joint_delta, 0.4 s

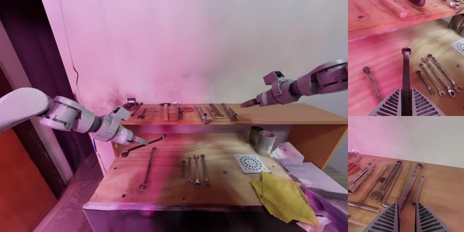R joints -6 -65 -4 -102 82 -77 -8, 701 -358 375, 81 22 -55, 26 -96 -1, 27. L joints 21 81 13 -124 -110 61 12, 552 168 244, 53 -49 -69, -56 -82 15, 14. Base. Camera 48 18 611, 91 1 -41, 1 -100 -1

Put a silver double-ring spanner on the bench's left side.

R500500500500500500500501 L722395449395716440716486 B500500500
